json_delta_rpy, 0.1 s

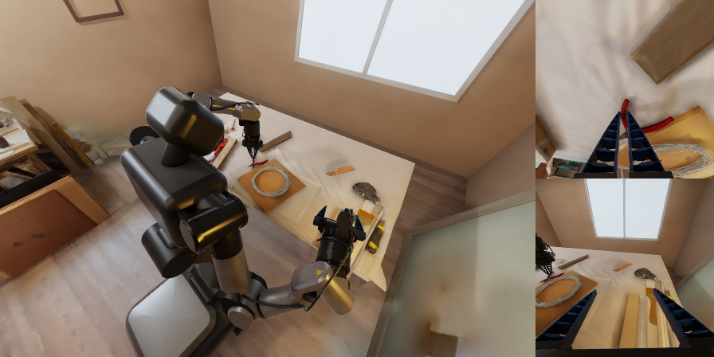R 344 -417 219, 90 36 -24, 37 -93 3, 101. L 469 188 20, -9 -8 -99, 61 -79 0, 11. Camera -95 -485 825, 47 46 -76, 70 -71 0

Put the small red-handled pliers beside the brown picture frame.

{"left": {"position": {"x": -0.1, "y": -0.7, "z": 0.8}, "rotation": {"roll": -0.1, "pitch": -0.1, "yaw": 0.0}, "grip": 0.28}}
